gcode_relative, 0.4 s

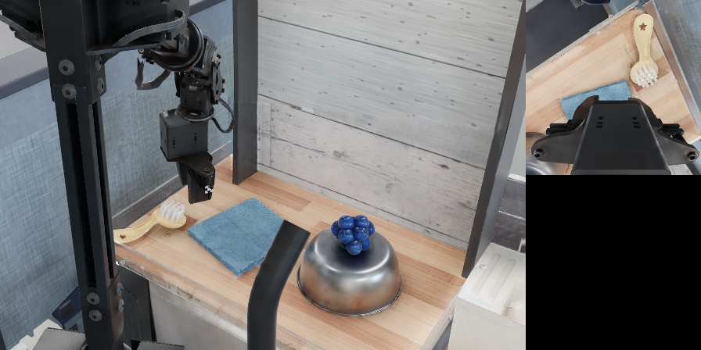R 265 153 94, 4 11 -99, 49 86 11, 28. Camera -194 -283 522, 67 50 -55, 60 -80 0

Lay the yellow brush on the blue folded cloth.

G91 G1 X-10.1 Y34.9 Z-19.2 A2.3 B1.1 C2.2 S27.1
